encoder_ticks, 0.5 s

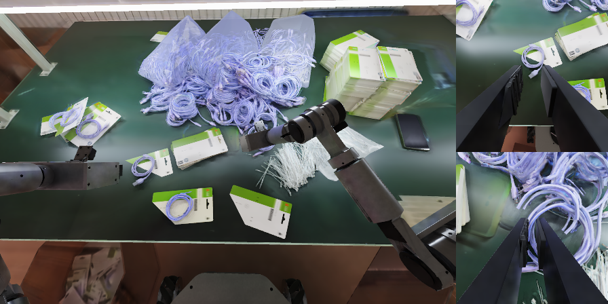R joints 150 -97 -92 -57 4 73 13, 559 -84 23, 50 16 -85, 31 -95 0, 10. L joints 53 107 -73 -121 18 124 -33, 385 294 145, 48 0 -88, 0 -100 0, 24. Camera 194 -9 552, 52 3 -86, 2 -100 -2
3756,949,1006,1405,2094,2877,2195,10,2649,3271,1214,674,2252,3455,1676,24

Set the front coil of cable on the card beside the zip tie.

3758,950,1008,1342,2093,2942,2198,1,2649,3271,1214,674,2252,3455,1676,24
